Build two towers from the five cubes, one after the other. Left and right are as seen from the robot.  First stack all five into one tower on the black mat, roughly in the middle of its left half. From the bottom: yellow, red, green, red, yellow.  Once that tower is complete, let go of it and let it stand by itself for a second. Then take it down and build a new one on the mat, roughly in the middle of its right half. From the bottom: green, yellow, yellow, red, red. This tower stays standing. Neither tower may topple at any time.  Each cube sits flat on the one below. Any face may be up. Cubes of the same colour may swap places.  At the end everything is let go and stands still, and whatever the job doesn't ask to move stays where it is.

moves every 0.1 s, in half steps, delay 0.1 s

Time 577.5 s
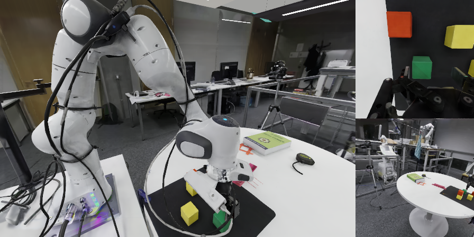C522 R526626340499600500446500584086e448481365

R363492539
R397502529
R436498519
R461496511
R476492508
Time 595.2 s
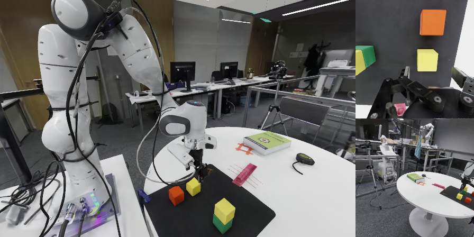C522 R515626378499600500446500584086e437476373

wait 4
R500514500
R502528500
R506554501500498498500
R510580502
R512594502
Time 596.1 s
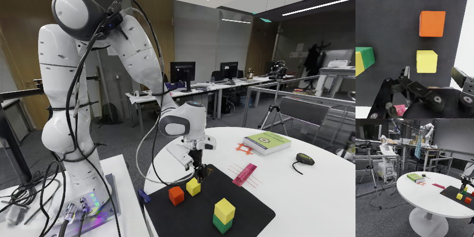C522 R514629378499600500446499584086e439478374

R513600498
R515582497
R521564498
R524542500503498496460
R526526501503498496460
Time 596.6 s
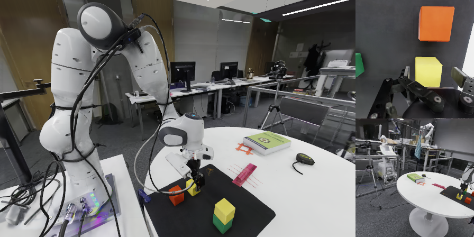C522 R513640378498600499446500584084e447482377

R524520500503498496460
R522518502503498496460
R518518501503498496460
R518518501503498496460
R512504500501498496460
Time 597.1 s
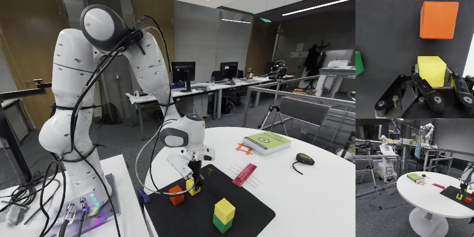C522 R514640378499600500446499584051e448483377

R504488499500498498460
R506454491500498498460
R511420482
R527380452
R537352429
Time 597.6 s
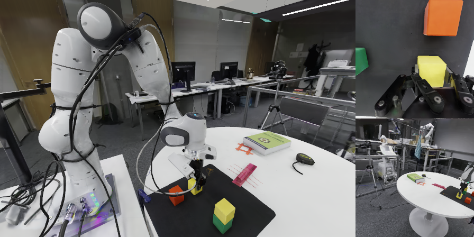C522 R517635375500600500444500583051e445481374

R550344403500504502490
R557350384
R563380371
R567410362
R563458375497500504490
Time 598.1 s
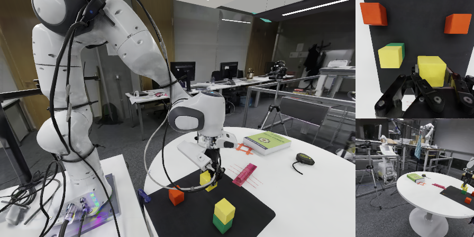C522 R529610354502600501447500585051e436475366

R558496390
R544526424
R535542451499498506490
R524536478
R518522491
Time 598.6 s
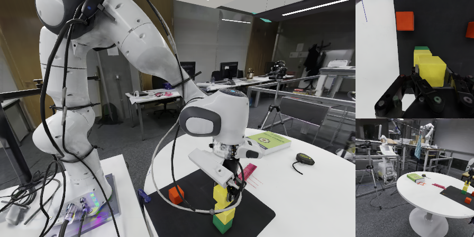C522 R536611339500600500447501585051e441477364

R514508498
R512500502
R508498503
R506498503
hold
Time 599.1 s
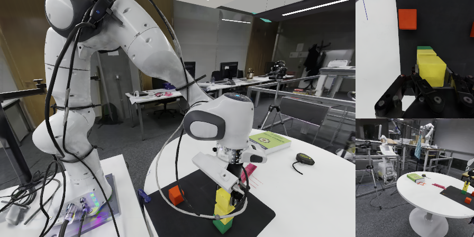C522 R538612339501600500447501585051e444479365

hold
hold
hold
hold
hold
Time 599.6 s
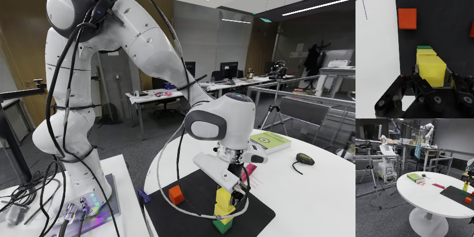C522 R538612339500600500446500584051e445479365

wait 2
R498508498
R497514495
R497520493
R497524493
R499518492
R501512492
R505506493
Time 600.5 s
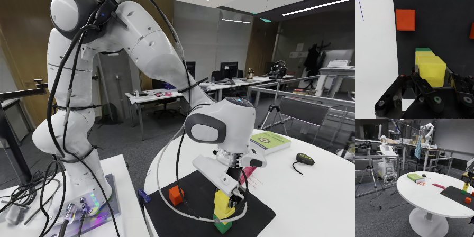C522 R537615339498600501446498584051e446480365

R505504493
R505504493
R505504493
R505502495499498496536
R503502496498498498536
R500502500500500498536
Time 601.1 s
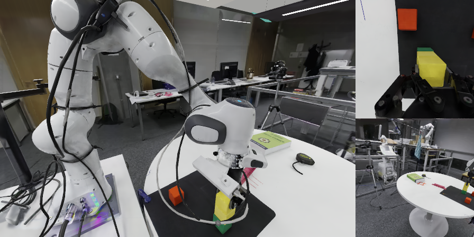C522 R538615338499600500446500584057e446480365

R498502502500500500529
R496488501500500500520
R494472501500500500511
R489448494
R486424487
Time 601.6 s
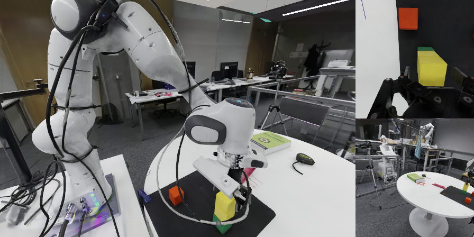C522 R538614338500600500446500584086e445480364

R466418462
R446422438
R425454410
R409488397
R406536400501498506500
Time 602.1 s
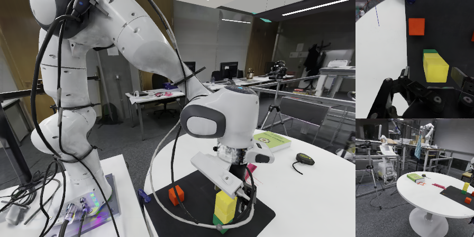C522 R534605326502600500447501585086e440477361

R412570411499498506500
R437594440
R458612460
R479600480
R491580492
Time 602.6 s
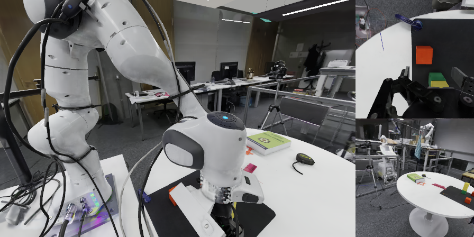C522 R522620313500600501447500585086e443479358

R500548498
R504520501
R506500499
R508492499
R506490499
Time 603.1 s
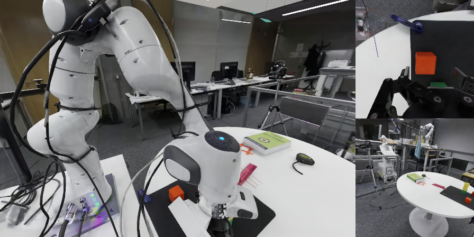C522 R521627313499600499446500584086e449482358

R506492499
R504492501
R502494502
R500496502
R497496504
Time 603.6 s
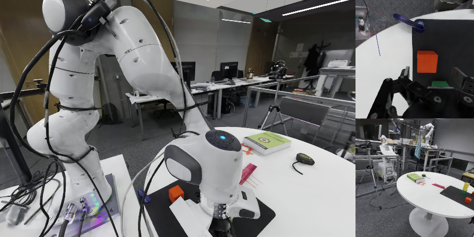C522 R522627313500600499446501584086e449482357

R497498504
R497498504
R497498504
R497498504
R497498504
R497498504
R498498502
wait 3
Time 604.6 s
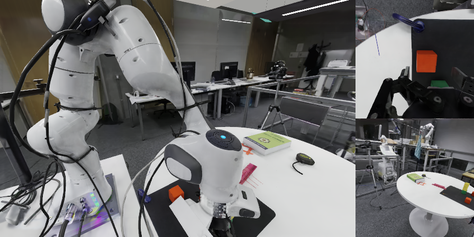C522 R522626313500600500446500584086e449482357

hold
R504514501
R508526499
R510552500
R511578494
R512592488
R515598482
R515582482494502499500
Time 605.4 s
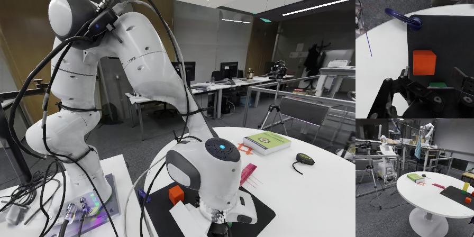C522 R521635315499600503446497584086e453485356

R515562482494502499500
R515540482494500499460
R515524482494500497460
R515518484494500497460
R513516486494500497460
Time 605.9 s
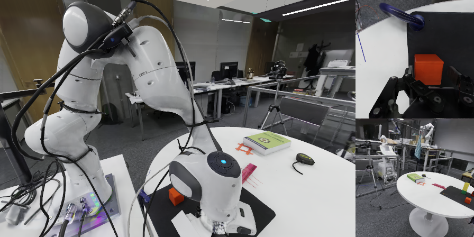C522 R522640315499600503447497585064e458489355

R510516488494500499460
R508518489494500499460
R502498490494500499460e501500506
R499482492494500499460
R499446494494500499460
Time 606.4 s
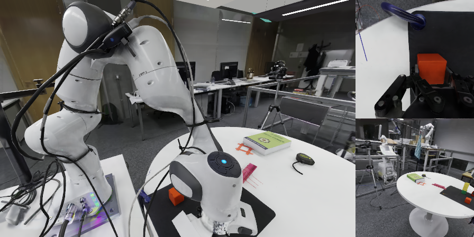C522 R523640314499600503447497585051e457488355

R499410494494500499490
R500364502
R496328513
R497310530
R499304542
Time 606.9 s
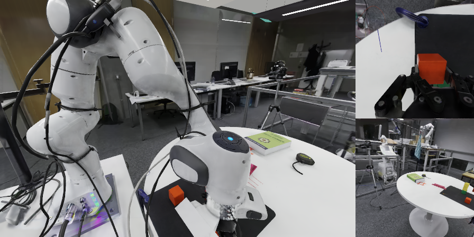C522 R526620313500600501445500584051e447481357

R506330558
R513358565498502502490
R525408576
R534450581495502505490
R542496585493504505490
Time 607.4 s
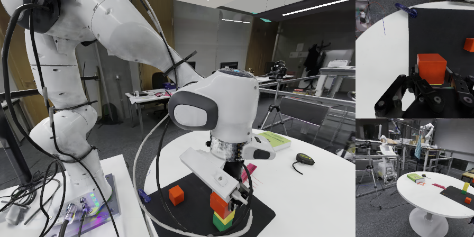C522 R531594326502600504445498583051e430474359

R546526583493504507490
R540538562493504507490
R535542541493504505490
R528532515493506503490
R522520502494506501490
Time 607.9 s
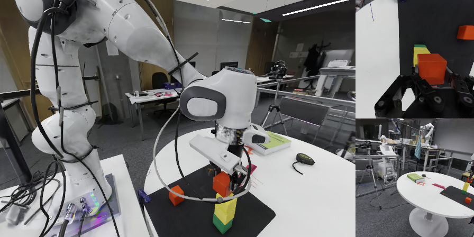C522 R536597339499600502444498582051e433474362

R519512495494506499490
R517506497496506499490
R517506497496506497490
R515508497496506499490
R513508498496506499490
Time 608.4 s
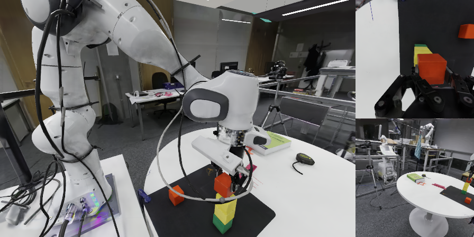C522 R537598339499600502445498583051e435475362

R509508497
R507506497
R503502496
R499498496
R496496497
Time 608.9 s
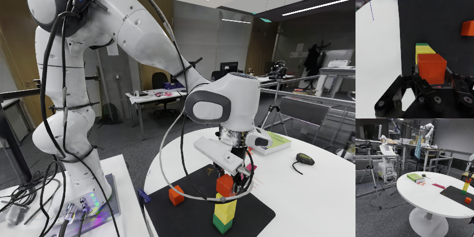C522 R538599339499600500446499584051e437476363

R496496497
R496496499
R496496501
R496498501
R496498501
R496498499
R496498499
R498506500
R500514500
R500520500
R500526500
R500526500
R500522500
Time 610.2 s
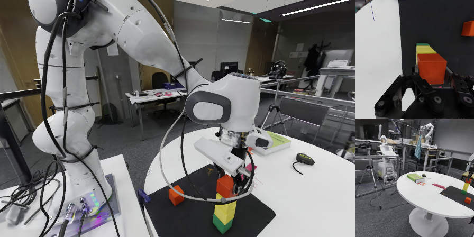C522 R538600339499600500446500584051e438476363

R502518500
R502514502
R502514502
R502512502
R500512502500498498535
R500510502502498498535
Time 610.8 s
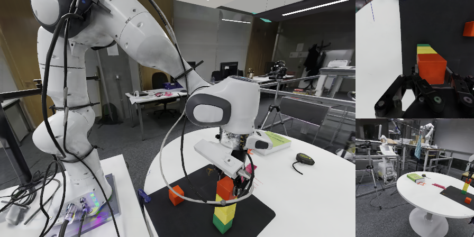C522 R539602338499600499446500584051e438476363

R499506504502498500535
R499502504502498500528
R499486504502500500519
R498470502502500500510
R493434505
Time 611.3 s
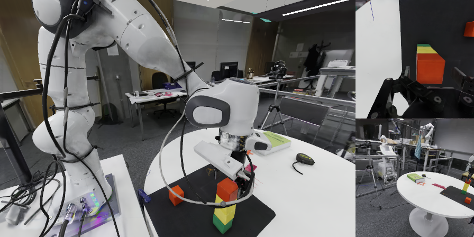C522 R539602339500600499446500584086e437476363

R486400508
R462384522
R438382532
R402412550
R371444565
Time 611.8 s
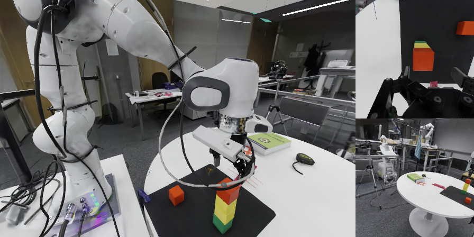C522 R536587342501600501445500583086e427473361

R342496580
R326534587
R331574584
R344602576
R367628562497504495500
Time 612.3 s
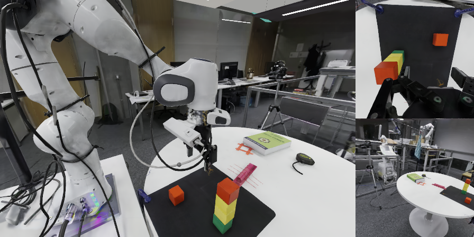C522 R510595358498600502445498583086e411470359

R387644551497504495500
R416642536496504497500
R441634526
R467604514
R486580510
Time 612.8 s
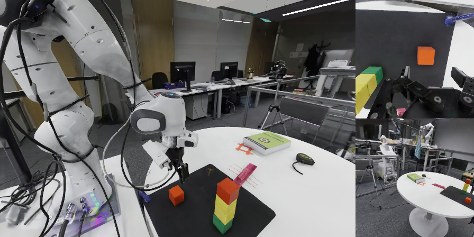C522 R494619366500600501445499583086e413470361

R499548504
R504524503
R506508501
R508498503
R510496504
